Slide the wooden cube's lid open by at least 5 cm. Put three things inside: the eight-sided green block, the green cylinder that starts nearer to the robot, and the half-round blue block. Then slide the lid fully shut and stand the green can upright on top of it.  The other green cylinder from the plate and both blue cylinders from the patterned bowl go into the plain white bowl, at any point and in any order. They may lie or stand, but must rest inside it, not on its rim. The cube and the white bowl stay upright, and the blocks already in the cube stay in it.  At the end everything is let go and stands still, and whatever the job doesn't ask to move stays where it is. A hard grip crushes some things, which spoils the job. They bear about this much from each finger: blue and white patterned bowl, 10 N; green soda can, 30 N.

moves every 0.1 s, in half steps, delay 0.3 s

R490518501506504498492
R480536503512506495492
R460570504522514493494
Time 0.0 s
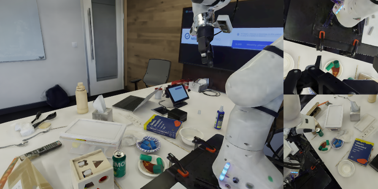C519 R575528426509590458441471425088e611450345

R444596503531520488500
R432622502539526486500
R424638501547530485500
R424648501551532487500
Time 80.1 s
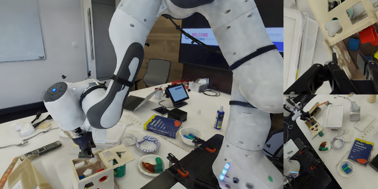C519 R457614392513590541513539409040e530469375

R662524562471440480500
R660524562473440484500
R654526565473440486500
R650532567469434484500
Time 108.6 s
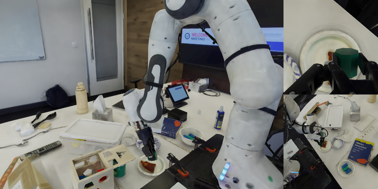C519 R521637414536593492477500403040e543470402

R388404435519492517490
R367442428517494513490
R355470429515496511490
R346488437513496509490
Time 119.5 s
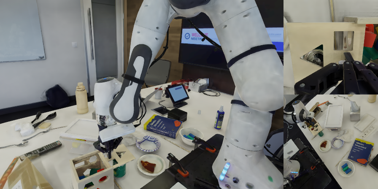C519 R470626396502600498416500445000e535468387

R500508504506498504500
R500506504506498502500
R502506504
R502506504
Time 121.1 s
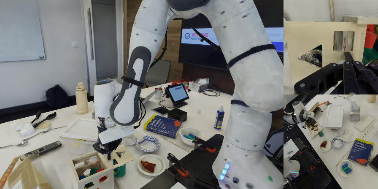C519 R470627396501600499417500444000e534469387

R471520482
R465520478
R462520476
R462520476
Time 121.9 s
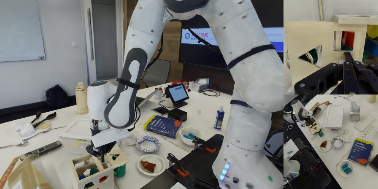C519 R463627391499600500418499443000e531471384

R460520474
R460520474
R460520474
R460520474
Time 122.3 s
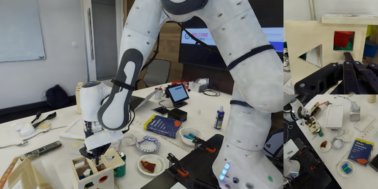C519 R458627388499600500418500443000e529472383

R460520474
R460520474
R460520474498506498500
R464520476498506498500
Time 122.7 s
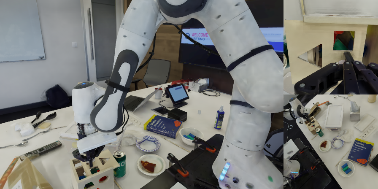C519 R452627384499600501418500442000e527474381

R469520480500506498500
R481516487500506498500
R492510494500506498500
R498510496500506498500
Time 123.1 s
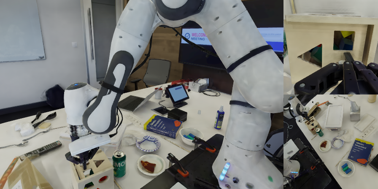C519 R447627381499600500418499442000e525476380

R500510496500506498500
R500510496500506498500
R500510496500506498500
R500510496500506498500
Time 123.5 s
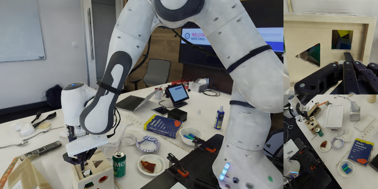C519 R446627380499600500418500442000e524477380

R500510496
R500510496
R500510496
R500490496
R500468496
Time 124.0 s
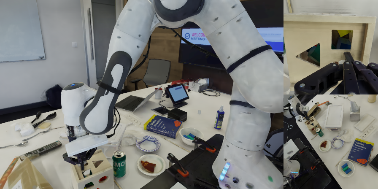C519 R446627380499600500418500443000e525476380

R504456500500522498540
R508444504500540498540
R535440522500564500540
R563442540502580500540
R606452570502588498540
R636460588502590498540
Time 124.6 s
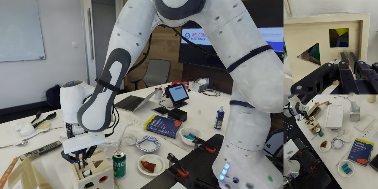C519 R445624381500600499412500453017e526475379

R652468599502590502540
R658474601502588504539
R639480584502584504529
R616484563502582504520
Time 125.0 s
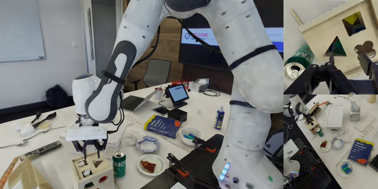C519 R456621392502600500400502493054e531469379

R576484535502570504511
R549486515500560504500
R526486500500544504500
R516486495502532504500
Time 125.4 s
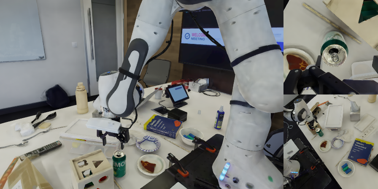C519 R475621406502600500406502534087e537464381

R510486495502520504500
R510484493502514504500
R508484494502508504500
R508484496502506504500
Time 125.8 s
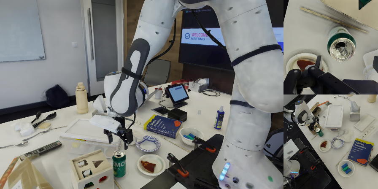C519 R479622408502600499415502553088e538464381

R508484496502506504500
R508484496
R506486496
R504490498
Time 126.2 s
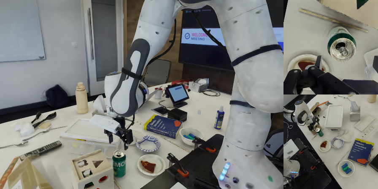C519 R479621407502600500417502556088e538463381

R502496500
hold
R498504502
R498506500
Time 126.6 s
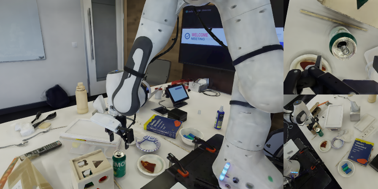C519 R480619407501600500418500557088e540462380

R498506500
R498506500
R498506500
R498506500
R498506500
R498504500
R496504500
R496502500
R496502500
R496500502
R496500502
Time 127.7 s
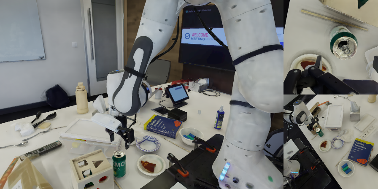C519 R480620407501600500418500557088e540461380

R496500502
hold
hold
hold
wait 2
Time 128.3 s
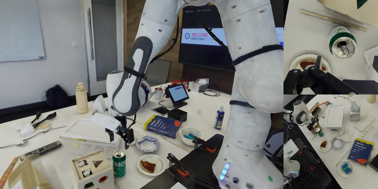C519 R480620407500600500418500557088e540462380

R496522500
R490542501
R488568501
R488586501
R490594501
R492596500
R492578502
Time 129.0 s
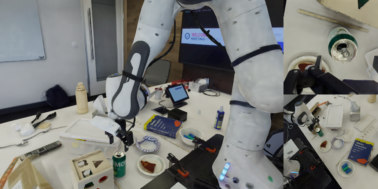C519 R479625407501600500418500557088e536465381

R492560502
R496534502
R502514500
hold
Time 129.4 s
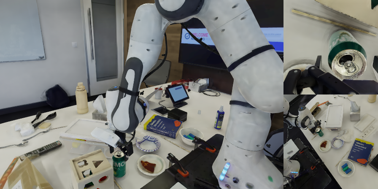C519 R479637407502600501418501557088e528474384

R502496498
R502496498
R502496498
R502496498
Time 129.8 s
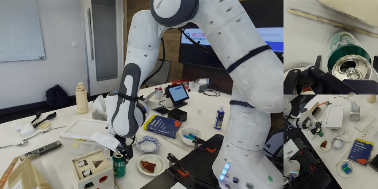C519 R479641407502600501418501557088e526477384

R502496498
R504496498498500502476
R504496500498498502476
R506496500500498502479
R506496500500498500490
R504496498
R504496498
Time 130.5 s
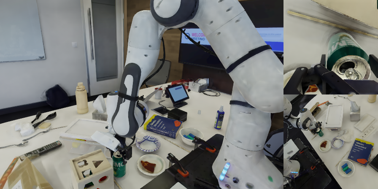C519 R479641407500600500418500558070e526477385

R504496498
R504496498
R502496500
hold
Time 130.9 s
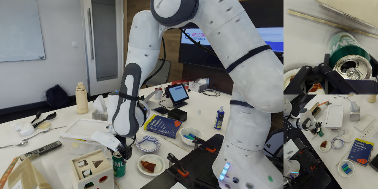C519 R479641407500600500418500557065e526477386

hold
hold
hold
hold
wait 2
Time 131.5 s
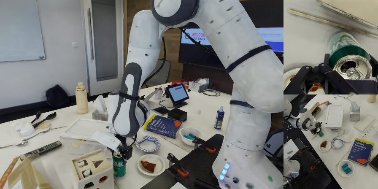C519 R479641407500600500418500557065e526477385

hold
hold
hold
R500480500
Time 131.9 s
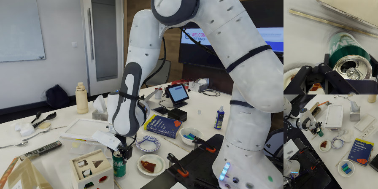C519 R479640407500600500418500557065e527476385

R500460500
R500418500
R502384500
R504348500
R506324498
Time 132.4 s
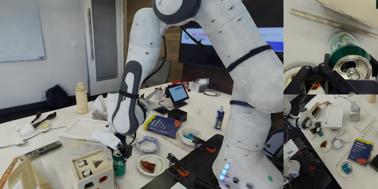C519 R479638407501600500418501557065e528474385

R493316482
R480318469
R446360439
R419404419
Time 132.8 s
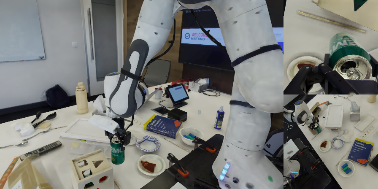C519 R477618407501600500418501557065e540462380

R402460412
R391500416
R400526436
R407540456504504498500
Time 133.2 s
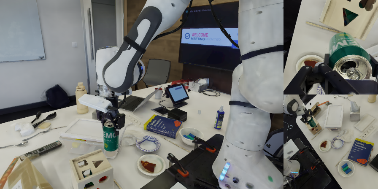C519 R470596398500600499417501555065e553453372

R426544476504506498500
R443542491504506498500
R460534500504506498500
R470524506
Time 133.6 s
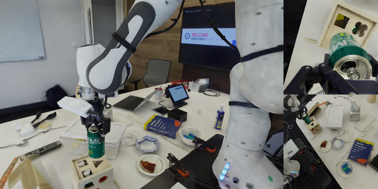C519 R459595385500600499416500555065e548455369

R474518508
R478514507
R478512507
R480514507
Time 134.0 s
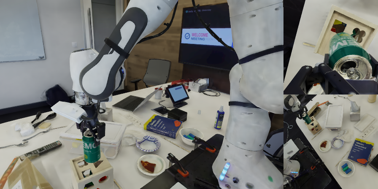C519 R455598384500600499417501555065e544457369

R482514505
R488512503
R492506502
hold
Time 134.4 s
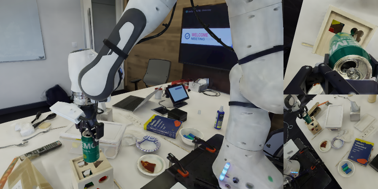C519 R454599384500600500417500556065e543458369

hold
R502496502
R504496500
R504496500
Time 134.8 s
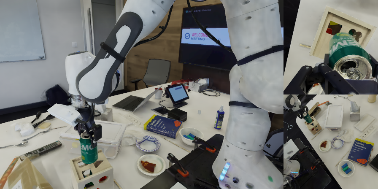C519 R452601385501600500418500557065e541459370

R504496500
R504496500
R504496500
R504496500
R504496500
R504496500
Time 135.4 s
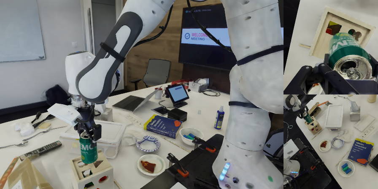C519 R452600385501600500418500557065e541459370

R504496500
R504498500
R504500500
R506500500
R504502500
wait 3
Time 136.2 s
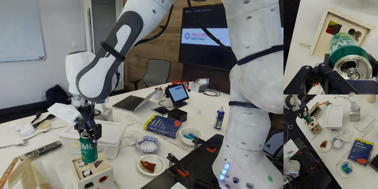C519 R452600385501600500418500557065e541459370

hold
R496516500
R494534500
R492544500
R488550501
R486550501
R486544501
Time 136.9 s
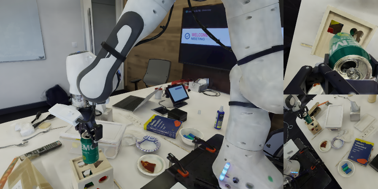C519 R453601385501600500418501557065e541459370

R488534503
R490524503
R488516503
R488514503
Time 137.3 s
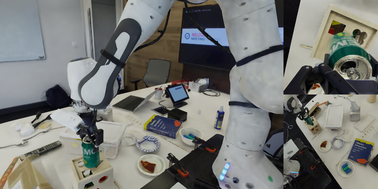C519 R454605384502600500418501557065e538461370

R488514503
R488514503
R488514503
R490512503
R492510502
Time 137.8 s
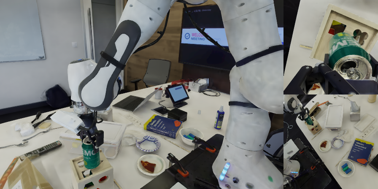C519 R454607384502600500418501557065e538462370

R492506500
R492502500
R494498500
R496498500
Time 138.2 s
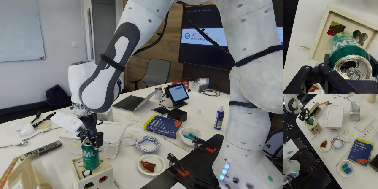C519 R454608384501600500418500557065e537462370

hold
hold
hold
hold
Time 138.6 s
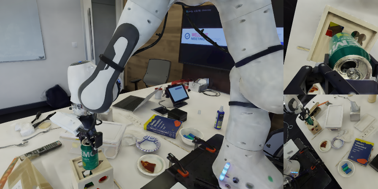C519 R453608385500600500418500557065e536463371

R502500500500498500523
R502500500500498500523
R502500500500498500521
R502500500500500500511
hold
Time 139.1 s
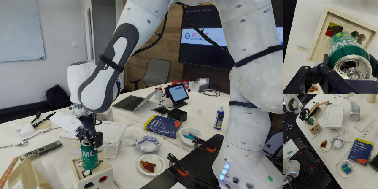C519 R452608385500600500418500557072e536463371

hold
hold
hold
hold
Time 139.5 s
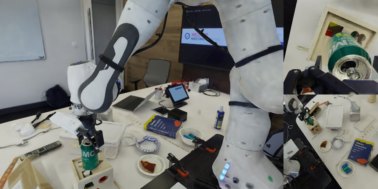C519 R452608385500600500418500557088e536463371

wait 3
R502482500
R502464500
R502432500
R504400500
R504380498
R506370498
R508384498
R510400495
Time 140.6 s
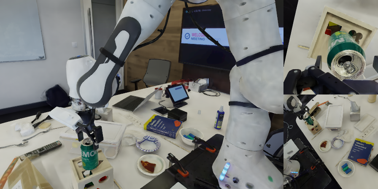C519 R452604385500600500418500557088e539461370

R508428496
R508450496
R506470496
R506482496
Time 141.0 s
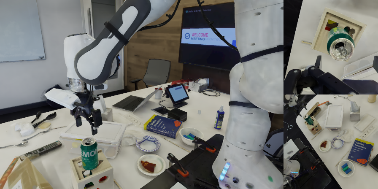C519 R452586385499600501418499557088e549454369

R504488496
R504490496
R504490496
R504490496
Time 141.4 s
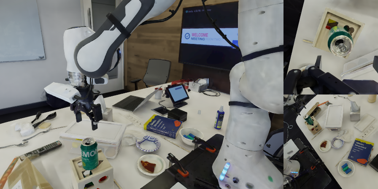C519 R452582385500600501418499557088e552453368

R502490496
R502490498
R500494498
hold
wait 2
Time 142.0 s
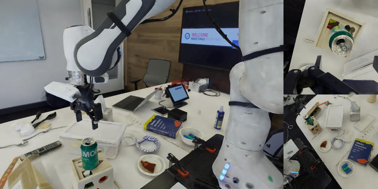C519 R453581385500600501418500557088e552452368

hold
hold
hold
hold
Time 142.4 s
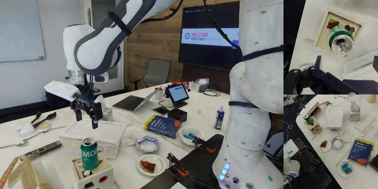C519 R453581385500600501418500557088e552452368

hold
hold
hold
hold
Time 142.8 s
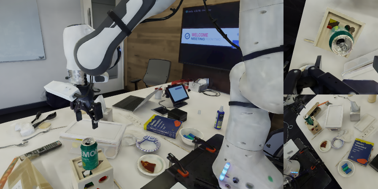C519 R453581385500600501418500557088e552452368

hold
hold
hold
hold
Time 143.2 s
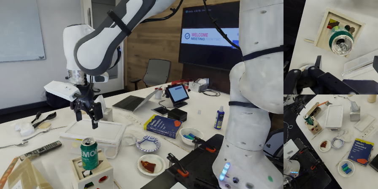C519 R453581385500600501418500557088e552452368

done
